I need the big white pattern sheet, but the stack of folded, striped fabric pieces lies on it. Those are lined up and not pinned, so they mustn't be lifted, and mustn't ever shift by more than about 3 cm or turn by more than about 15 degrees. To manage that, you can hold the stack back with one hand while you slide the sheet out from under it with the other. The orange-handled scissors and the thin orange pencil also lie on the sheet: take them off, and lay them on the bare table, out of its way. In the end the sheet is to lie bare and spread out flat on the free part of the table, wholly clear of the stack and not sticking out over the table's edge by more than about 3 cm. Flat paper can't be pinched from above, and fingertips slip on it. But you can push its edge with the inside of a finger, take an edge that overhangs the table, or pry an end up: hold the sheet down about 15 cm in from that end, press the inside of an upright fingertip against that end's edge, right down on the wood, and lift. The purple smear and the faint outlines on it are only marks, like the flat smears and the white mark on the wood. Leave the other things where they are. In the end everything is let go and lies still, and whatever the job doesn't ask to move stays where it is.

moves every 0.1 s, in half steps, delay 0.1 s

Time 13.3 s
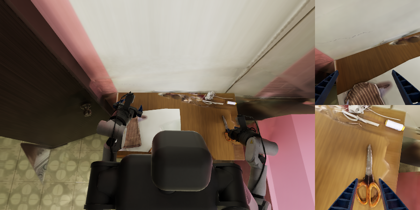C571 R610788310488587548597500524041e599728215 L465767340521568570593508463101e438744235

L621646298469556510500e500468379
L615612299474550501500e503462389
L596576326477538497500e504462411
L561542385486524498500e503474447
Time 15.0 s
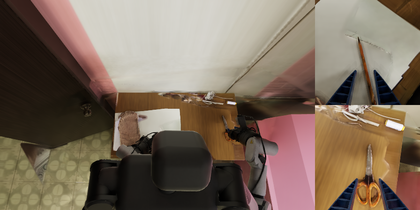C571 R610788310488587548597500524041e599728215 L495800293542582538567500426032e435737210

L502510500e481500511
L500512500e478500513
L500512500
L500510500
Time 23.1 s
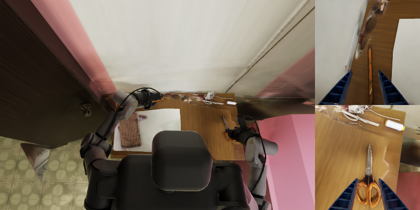C571 R610788310488587548597500524041e599728215 L493787359551578536523528407049e426731277

L500512472496504499500e492506487
L507540398483516492500e478518453
L514562317469530482500e463528416
L517556276465534476500e458526395
L517532290469528476500e462518398
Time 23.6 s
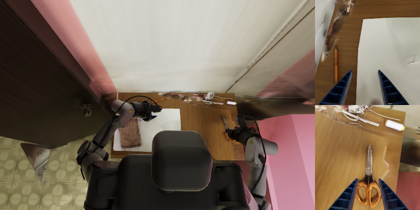C571 R610788310488587548597500524041e599728215 L496795333562577516510512401049e422734267

L515510357479518481500e476508428
L504504441493506491500e490502469
L501500490
hold
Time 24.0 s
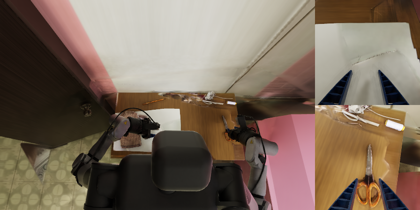C571 R610788310488587548597500524041e599728215 L498798309571571500500500400049e417736254

hold
hold
L500502500500500500540
L500508500500500500540
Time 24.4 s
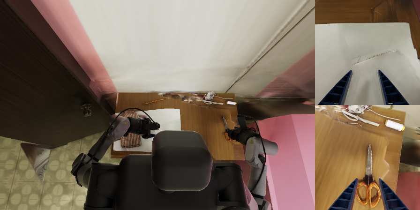C571 R610788310488587548597500524041e599728215 L498798309571571500500500400056e417736254

L500512500500500500526
L502514500500500500507
L500514500
L500514500
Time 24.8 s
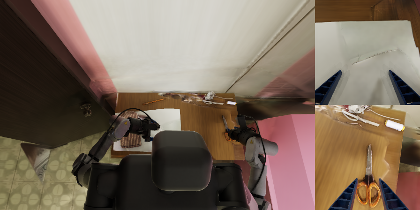C571 R610788310488587548597500524041e599728215 L498800309571571500499501400088e418736254

L500512500
L502512500
L502510500
L502508500
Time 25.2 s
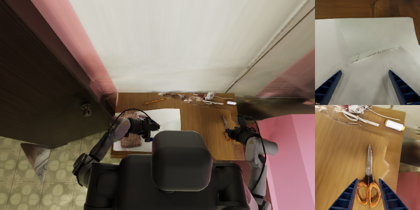C571 R610788310488587548597500524041e599728215 L498802309571571500499501400088e419737254

L500506500
L500508500
L500508500
L500508500
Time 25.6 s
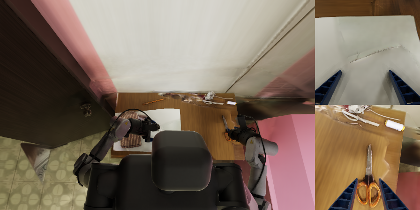C571 R610788310488587548597500524041e599728215 L498804309571571500499501400088e419737254

L500500500
hold
hold
hold
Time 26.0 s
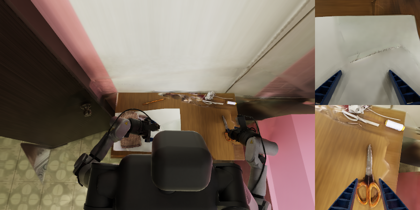C571 R609788310488587548597500524041e599728215 L498804309571571500500500400088e419737254

L500504500
L500504500
L500504500
L500504500
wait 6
R494502503500498500500e498502502
R474502516502488500500e501504510
R446504531504474497500e503508524
R421504543506460497500e505510536
R400502552507448495500e506512548
R380500554509440493500e508512557
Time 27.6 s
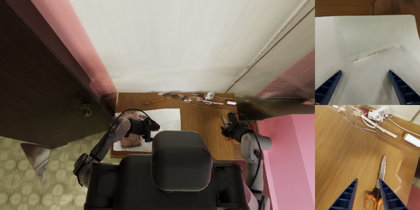C571 R597789317479586547589497546041e600729220 L498804309571571500499501400088e419737254

R363498550511432490500e507512566
R356496541513424488500e505510572
R353494534516418486500e504506578
R354492521518412483500e505500582
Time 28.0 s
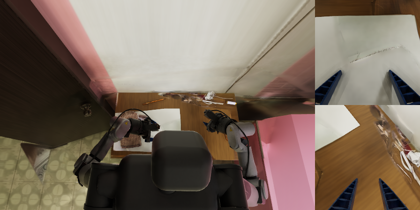C571 R569789325463585539553485583041e601731234 L498804309571571500499501400088e419737254

R360494506520410481500e503494586
R374498492521408479500e503490584
R390502480521408475500e501484585
R410508474521410475500e499480583
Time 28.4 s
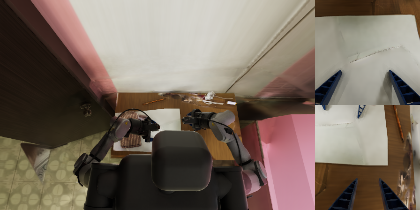C571 R541788325455586523487468594041e602730250 L498804309571571500499501400088e419737254

R429512469521412475500e496476579
R451516466519416473500e496472573
R471518467516420472500e495468569
R490520469515428474500e496468561
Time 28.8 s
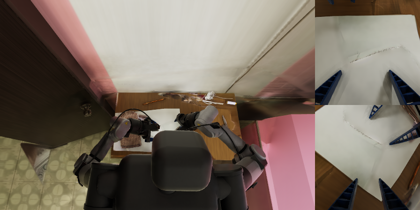C571 R528791318462592508428465560041e602725265 L498804309571571500499501400088e419737254

R503520473513434476500e497468553
R513520478509442477500e498470545
R520516485507452479500e497472539
R521514491506462483500e498476529
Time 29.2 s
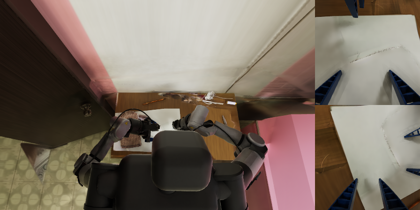C571 R529796312476597501405476518041e601719275 L498804309571571500499501400088e419737254

R518510496504474487500e499482520
R512504498503486494500e500490512
R506500501502494498500e501494504
hold
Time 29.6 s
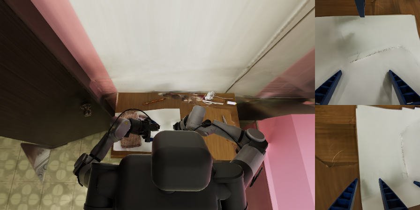C571 R532798310483598500402483502041e601716278 L498804309571571500499501400088e419737254

hold
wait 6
R500504500
R500508500
R500512500
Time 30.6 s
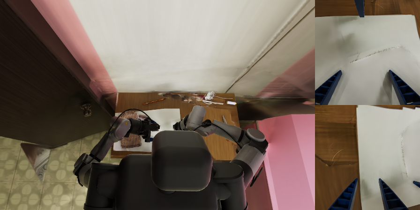C571 R532798311482598500402482501041e601716279 L498804309571571500499501400088e419737254

R500512498e498488512
R500512498e500484516
R504510503
R502512502
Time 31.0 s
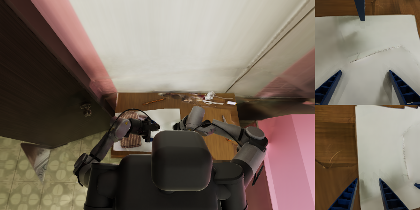C571 R531800310482598500402482500041e601715280 L498804309571571500499501400088e419737254

R502512502
R502512500
R502512498
R500512498e497494508
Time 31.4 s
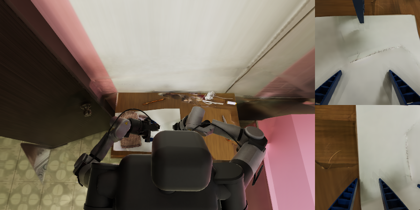C571 R531802311482598501402482501041e600715280 L498804309571571500499501400088e419737254

R500510498e497492510
R504506503
R502506502
R502508502
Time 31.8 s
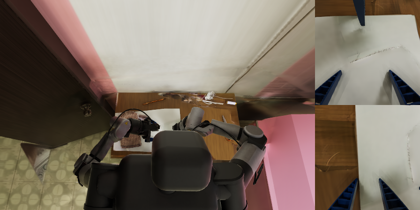C571 R531803310482598500402482501041e600714281 L498804309571571500499501400088e419737254

R502508500
R502508500
R502508498
R500500500
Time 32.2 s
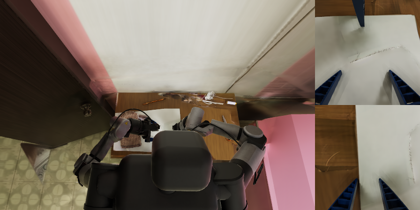C571 R531804311482598500402482500041e600714281 L498804309571571500499501400088e419737254

hold
R500498500
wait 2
R494500501
R490500499
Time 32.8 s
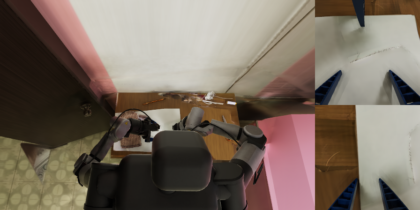C571 R531804310482598500402482501041e600714281 L498804309571571500499501400088e419737254

R490500501
R488500502
R486486502499500510500
R486474500500500518500
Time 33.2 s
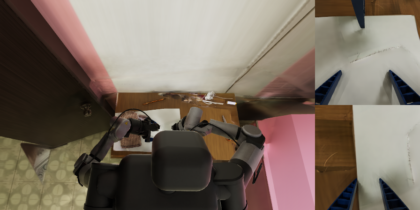C571 R530803310483598500402483501042e600714281 L498804309571571500499501400088e419737254

R486464500502500528500
R484460498501500536500 L500504498
R484462498501502538500 L500504498
R484464498501502536500 L500504498
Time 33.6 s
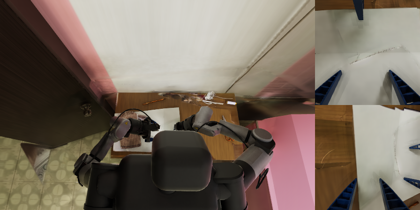C571 R528796311462593500407462500043e607711276 L498804309571571500499501400088e419737254

R500474498498502531500 L500504498
R498476500498502531500
R498484502500502528500
R496490503499502526500
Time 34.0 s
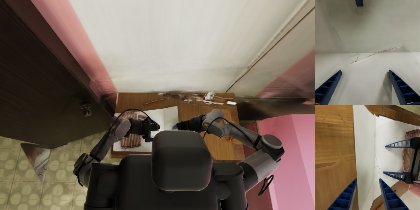C571 R524789310440580500420440499042e613709270 L498804309571571500499501400088e419737254

R498500500498504518500
R496506501499504510500
R492506499499502508500
R494504501499502506500
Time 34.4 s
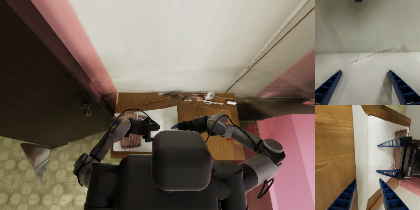C571 R523788310431572501428431500042e614710266 L498804309571571500499501400088e419737254

R500504500498502502460
R502502500500500502460
R502502500500500500472
R502504500498502500492
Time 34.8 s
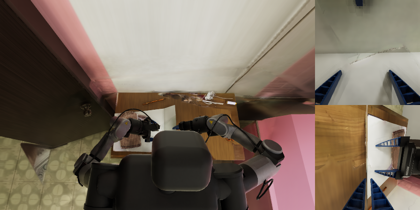C571 R523789311429571501429429500005e614712265 L498804309571571500499501400088e419737254

hold
hold
hold
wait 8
L496472499
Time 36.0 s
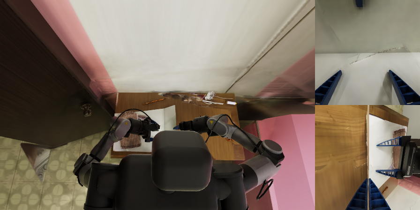C571 R523789311429571501429429501001e614712265 L498804309571571500499501400088e419737254

L494440499
L497452504
L501484504
hold
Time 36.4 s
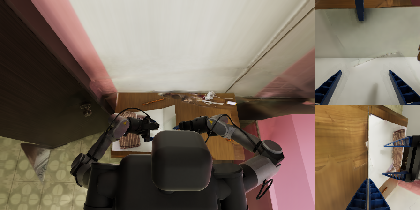C571 R523789311429570501430429501001e614712265 L498797309571571500500500400088e416735255

hold
L496500501501502504500e497496506
L484502498498504514500e489488522
L463506497494506527500e481476541
L444508503495506539500e475464556
